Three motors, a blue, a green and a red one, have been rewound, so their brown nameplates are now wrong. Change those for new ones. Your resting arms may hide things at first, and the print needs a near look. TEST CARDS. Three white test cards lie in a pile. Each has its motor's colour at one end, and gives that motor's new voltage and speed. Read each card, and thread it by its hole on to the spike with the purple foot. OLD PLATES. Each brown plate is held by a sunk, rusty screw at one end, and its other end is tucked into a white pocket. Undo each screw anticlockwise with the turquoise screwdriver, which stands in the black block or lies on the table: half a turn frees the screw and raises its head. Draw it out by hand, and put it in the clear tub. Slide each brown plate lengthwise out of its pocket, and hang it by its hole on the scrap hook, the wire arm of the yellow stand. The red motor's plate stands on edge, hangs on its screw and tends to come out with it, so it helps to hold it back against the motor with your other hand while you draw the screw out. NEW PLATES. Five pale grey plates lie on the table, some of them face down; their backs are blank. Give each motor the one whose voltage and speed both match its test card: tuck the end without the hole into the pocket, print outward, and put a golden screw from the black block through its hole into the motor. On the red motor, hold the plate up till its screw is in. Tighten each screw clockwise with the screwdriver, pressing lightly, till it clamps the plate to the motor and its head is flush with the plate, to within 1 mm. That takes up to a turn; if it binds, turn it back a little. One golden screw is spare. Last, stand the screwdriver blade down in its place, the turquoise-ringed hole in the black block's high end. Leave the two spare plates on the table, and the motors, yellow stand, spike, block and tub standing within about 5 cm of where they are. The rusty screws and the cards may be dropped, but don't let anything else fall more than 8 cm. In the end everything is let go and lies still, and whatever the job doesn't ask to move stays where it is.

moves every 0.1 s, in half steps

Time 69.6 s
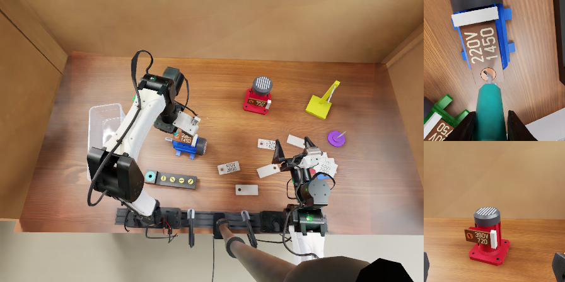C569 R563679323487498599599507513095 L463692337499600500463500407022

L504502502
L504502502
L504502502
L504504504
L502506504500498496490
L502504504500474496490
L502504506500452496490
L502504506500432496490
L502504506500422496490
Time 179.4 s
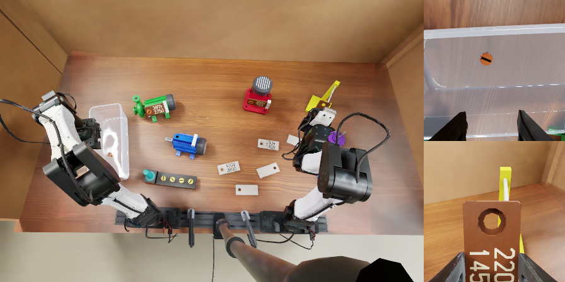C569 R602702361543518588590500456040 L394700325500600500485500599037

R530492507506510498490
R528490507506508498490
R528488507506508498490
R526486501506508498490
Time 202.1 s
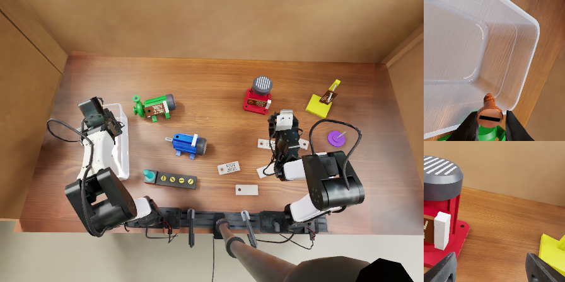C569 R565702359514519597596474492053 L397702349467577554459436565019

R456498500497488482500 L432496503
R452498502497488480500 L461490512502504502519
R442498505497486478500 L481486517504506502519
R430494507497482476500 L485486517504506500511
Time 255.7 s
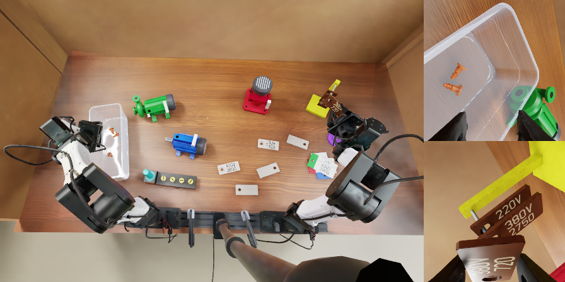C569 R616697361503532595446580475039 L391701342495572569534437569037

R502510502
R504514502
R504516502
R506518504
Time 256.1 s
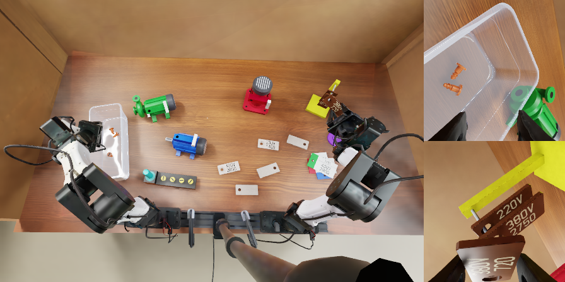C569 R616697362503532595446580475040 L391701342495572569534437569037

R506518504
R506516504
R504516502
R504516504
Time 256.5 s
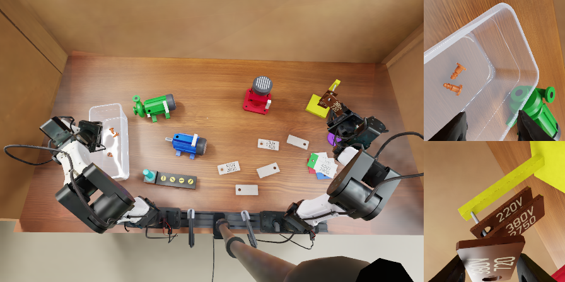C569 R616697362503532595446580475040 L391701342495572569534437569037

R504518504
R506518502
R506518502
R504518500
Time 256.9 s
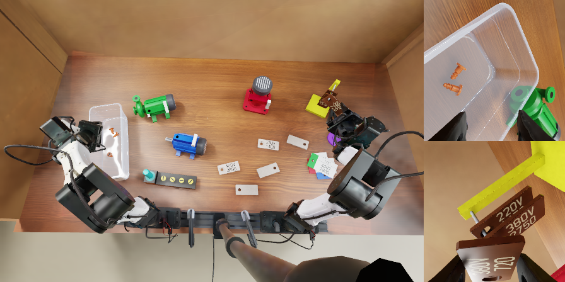C569 R616697363502531595446580475040 L391701342495572569534437569037

R506518500496504502490
R506516500496504502490
R506518500496504502490
R506516498494504502490
R506514498496504502490
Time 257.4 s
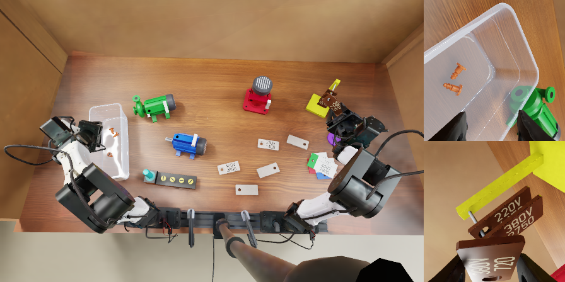C569 R616698363502531595446580474040 L391701342495572569534437569037

R506512498496504500490
R506512498496504500490
R504508498
R500496498
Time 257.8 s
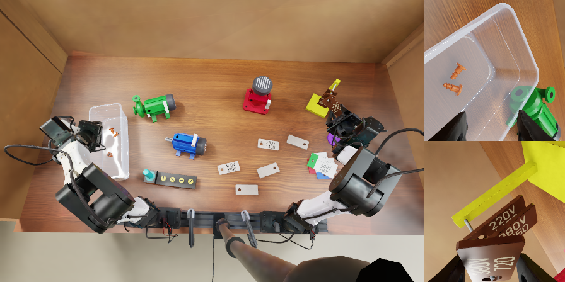C569 R617700363504534594445579474040 L391701342495572569534437569037

R496492498
R496494498
R496494498
R496492498
R496492500
R496492500
R498492500
R498492500
R498494500
R498496500
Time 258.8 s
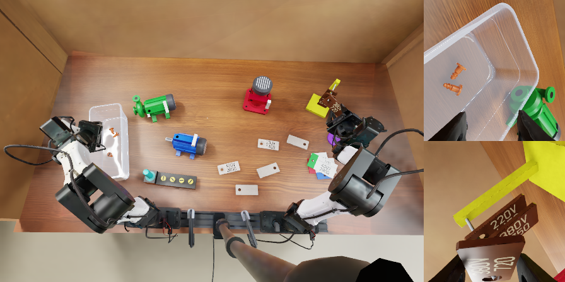C569 R617700363504533594445579474040 L391701342495572569534437569037

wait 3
R500502502
R500504504500502500490
R500506506
R500506508500504500490
R500508510
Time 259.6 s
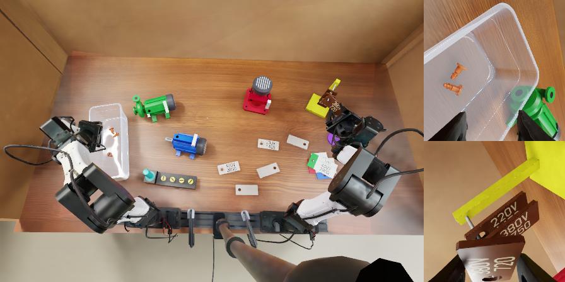C569 R616699364504533594446580474040 L391701342495572569534437569037

R504512510500506502490
R509514512498508502490
R509516514498508502490
R513516517498506502490
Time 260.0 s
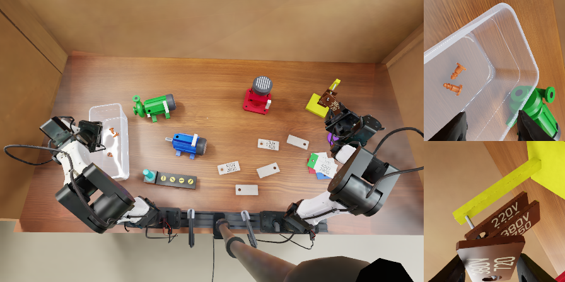C569 R616699364505533594447581475040 L391701342495572569534437569037

R517514519500506504490
R515512517500504504490
R513510513
R511508512
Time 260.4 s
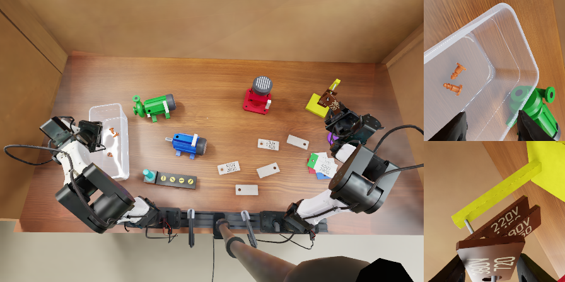C569 R617700365505533594446581475040 L391701342495572569534437569037

R511508512
R511508512
R511508512
R508506508
R506504504
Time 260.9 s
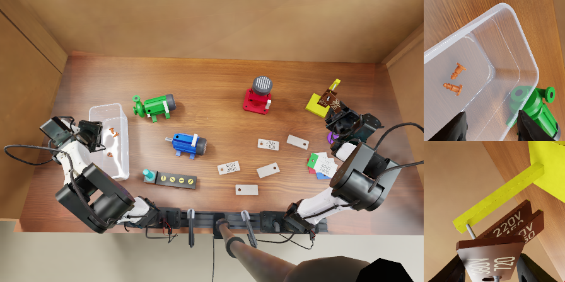C569 R618701367506533594446580476040 L391701342495572569534437569037

R502504502
hold
hold
hold
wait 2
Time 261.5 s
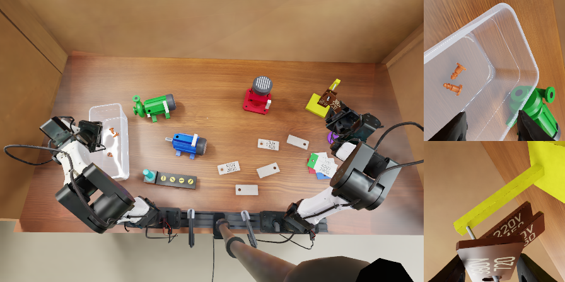C569 R618701367507533594445580476040 L391701342495572569534437569037

R500502498500500500515
R500502498500500500515
R500502498498500500510
hold
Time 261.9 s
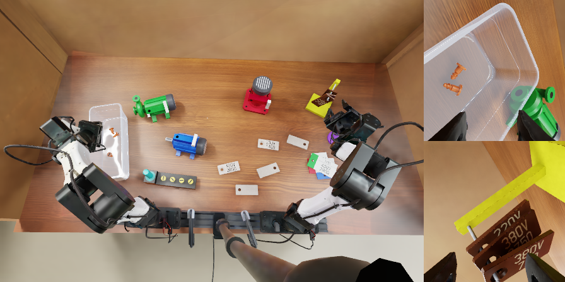C569 R618701367507532594445580476053 L391701342495572569534437569037

hold
hold
R487500479
R474496459500502500500
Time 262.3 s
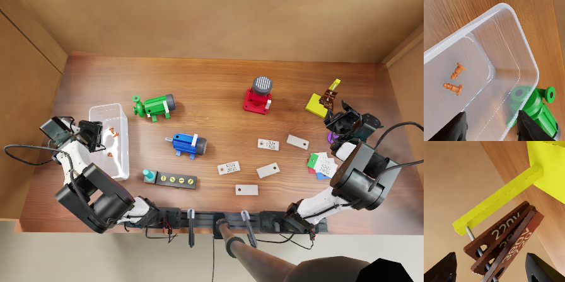C569 R617701366506533594444579476053 L391701342495572569534437569037

R461496438
R457492430500504500500
R472492451498488456500
R485496471494472412500
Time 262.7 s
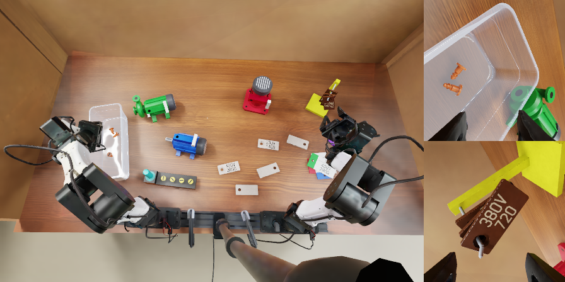C569 R612700359507533594452584474053 L391701342495572569534437569037

R493504482488460376500
R493506484487454356500
R493504484487450348500
R493504484484448345500
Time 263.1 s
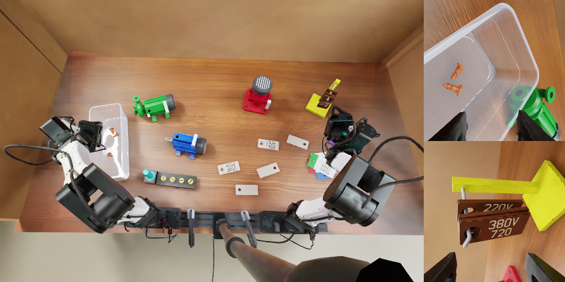C569 R613700358508533594519592466053 L391701342495572569534437569037

R493504484484446343500
R493502486486446340500
R493502486486446340500
R493502486486446340500
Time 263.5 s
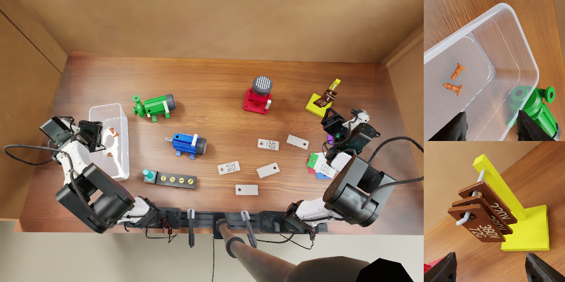C569 R613700358508534594584548475053 L391701342495572569534437569037

R493502486486446340500
R491502486486446340500
R491502486486446340500
R491502488486446340500
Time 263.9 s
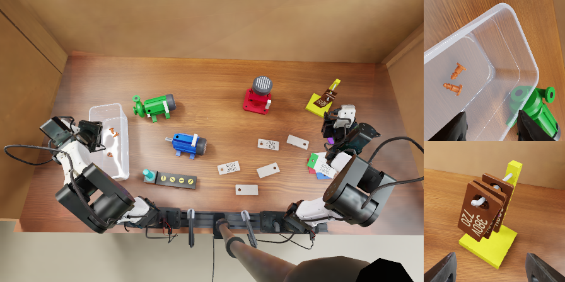C569 R613700358509534594597474500053 L391701342495572569534437569037

R490510468474458383513
R489520448460474424513
R493518440458484454513
R503506444462486466507
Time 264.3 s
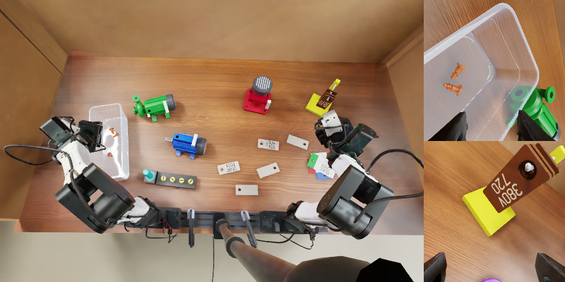C569 R610706350508554584581447526070 L391701342495572569534437569037

R512500451465486474506
R516494455465484476500
R518494455467482478500
R518498455467480480500
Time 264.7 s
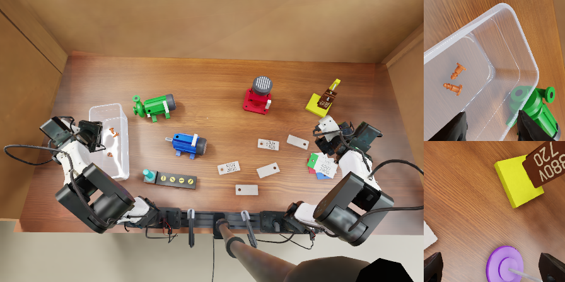C569 R609710341504573568575453547074 L391701342495572569534437569037

R516500453465480482500
R516502453465480484500
R516508453463480486500
R516516451461480488500
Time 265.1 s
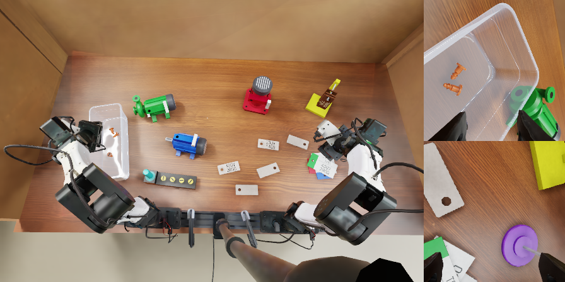C569 R608711333501587550567463564074 L391701342495572569534437569037

R516522449459480490500
R514522449459480490500
R513522447457480490500
R509524447455478490500
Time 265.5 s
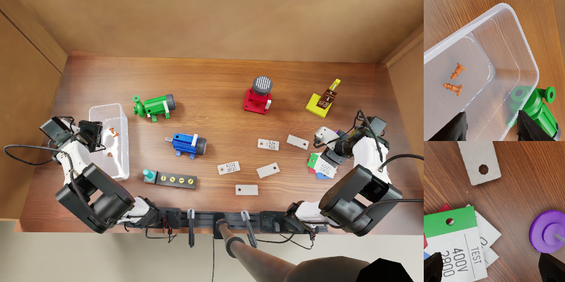C569 R609714325498596527559480578074 L391701342495572569534437569037

R509526445455478490500
R508524450458480492500
R504518462470484493500
R507520478482488495500
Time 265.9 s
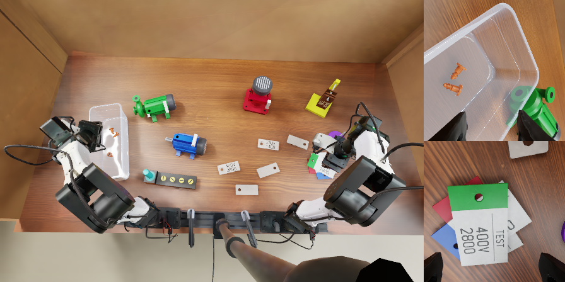C569 R609718318499600508552494585074 L391701342495572569534437569037

R503524486490492496500
R499528488490494498500
R497528488492496500500
R493530486492496502500
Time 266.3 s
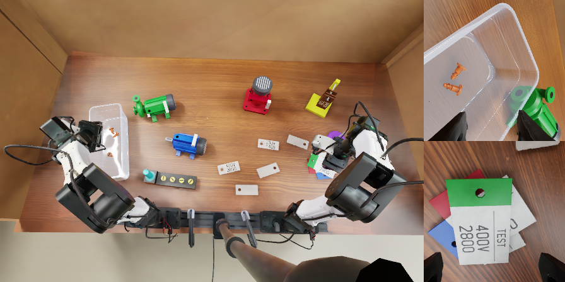C569 R611720318501600504550496587074 L391701342495572569534437569037

R491530486492496502500
R489532483492496502500
R487534481492496502500
R485530479492498504500
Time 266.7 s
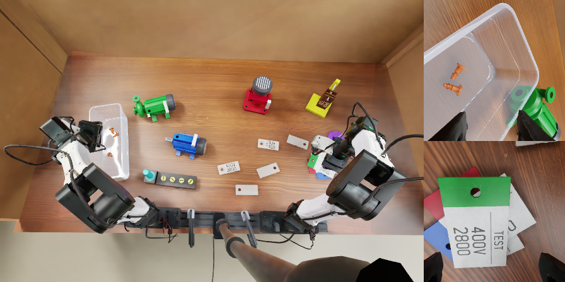C569 R611723318503600503549496587074 L391701342495572569534437569037

R485524479492498504500
R485520481492498504500
R485518483494498504500
R485518483494498506500
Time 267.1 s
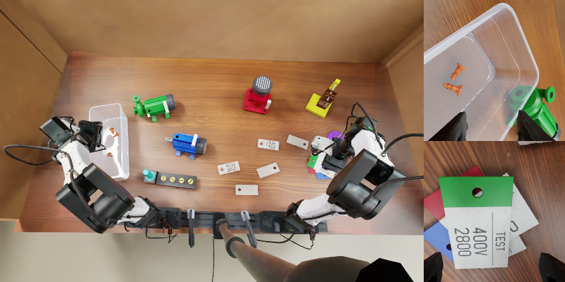C569 R611723317503600502549497587074 L391701342495572569534437569037

R485518483494498506500
R487514487494498504500
R492508490
R494504496
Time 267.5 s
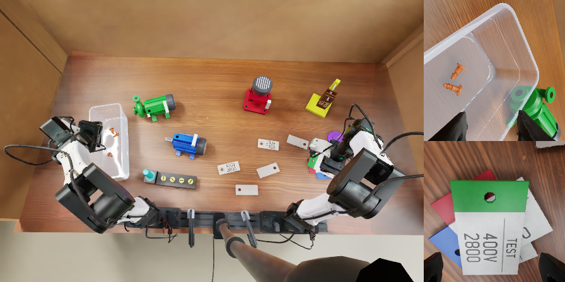C569 R610725315501600500548500588074 L391701342495572569534437569037

hold
hold
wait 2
R500512500
R500522500502502502500
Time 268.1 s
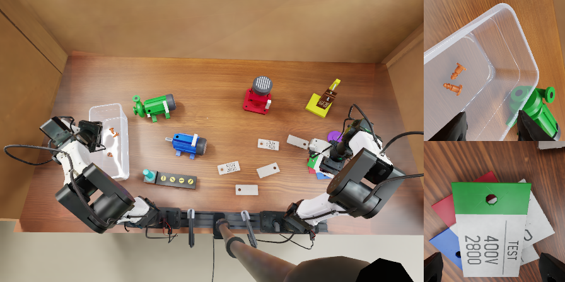C569 R610726316501600500548500588074 L391701342495572569534437569037

R500522498
R500520498
R502516500
R502518500
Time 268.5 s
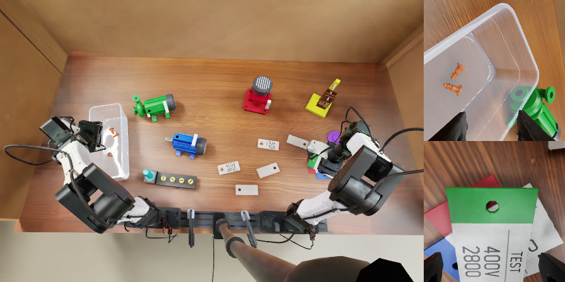C569 R609730315501600500548500588074 L391701342495572569534437569037

R500512498
R502510500
R502508502
R502510502
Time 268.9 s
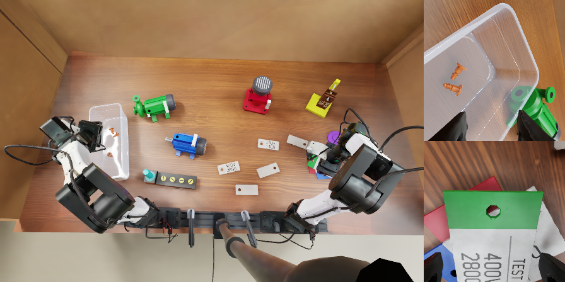C569 R609731315501600500548500588074 L391701342495572569534437569037

R502512500
R502508500
R502504500
hold
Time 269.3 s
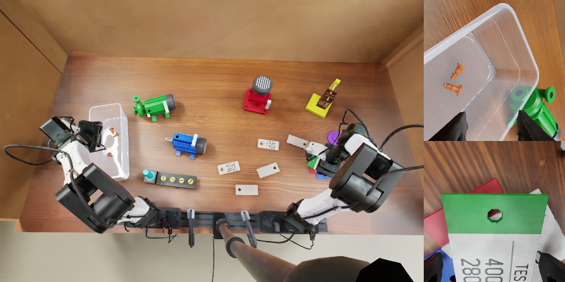C569 R609733315501600499548500588074 L391701342495572569534437569037

hold
hold
hold
R500500502500500502495
R500500502500500502495
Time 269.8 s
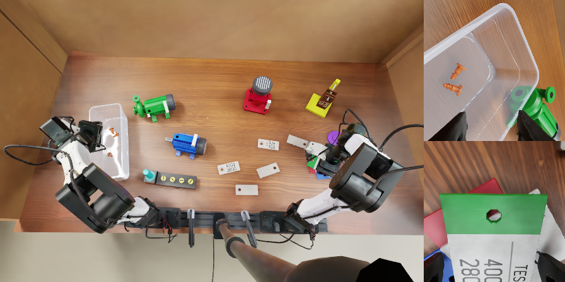C569 R609733315501600499548500588071 L391701342495572569534437569037

R500500502500500502492
R500496504502500502492
R502496502502500500492
R502496502502500500492
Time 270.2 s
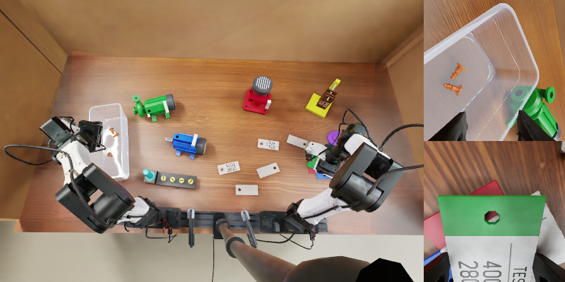C569 R609733315500600499548500588064 L391701342495572569534437569037

R502498502500500500495
R502496502500502500495
R502498502500502500506
R504496504
R504498504
R504496504
R504498504
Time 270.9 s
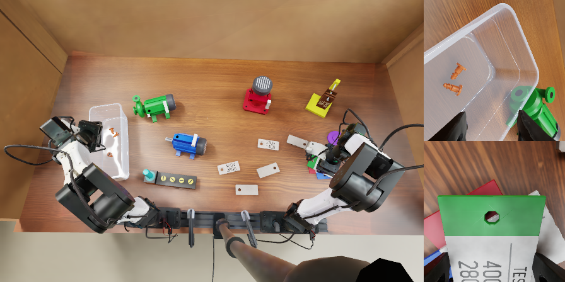C569 R609733315500600500548500588063 L391701342495572569534437569037

R502498502
hold
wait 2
R500488498
R498478498
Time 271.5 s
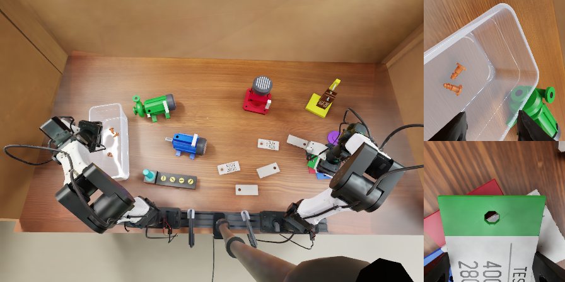C569 R609732315499600499548502588063 L391701342495572569534437569037

R502452502
R508426508
R538408530508502494500
R564404547510502494500
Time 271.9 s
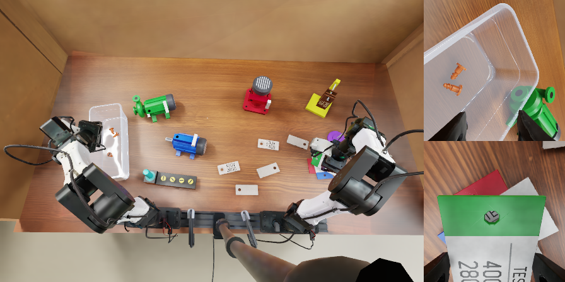C569 R611722316498600497549504587063 L391701342495572569534437569037

R575424554510500494500
R571452551506498496500
R556470543
R556478549
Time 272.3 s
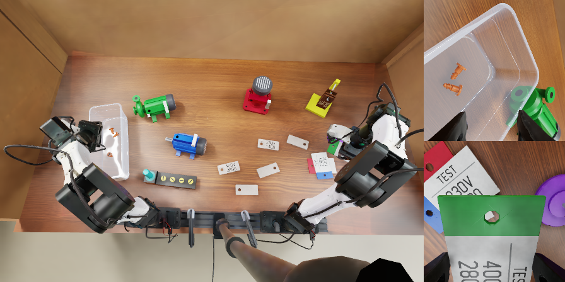C569 R623712325500600499551501586063 L391701342495572569534437569037

R559480557
R557484557
R536492536
R530496533
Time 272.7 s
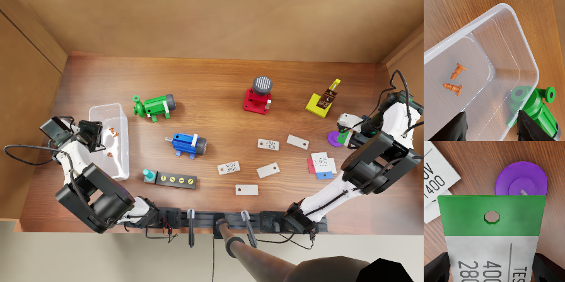C569 R631709333500600500551500586063 L391701342495572569534437569037

R528500531
R532502535
R527504527
R523502523
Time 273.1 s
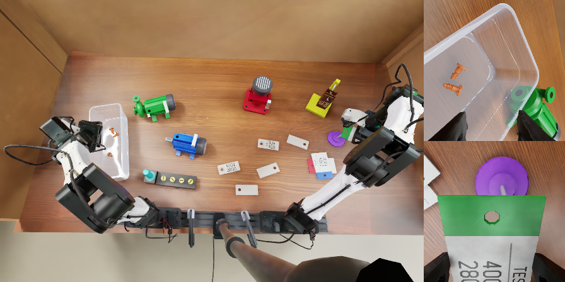C569 R636709338500600500551500586063 L391701342495572569534437569037

R517502517
R511508512
R504514506
R502520504500498500500
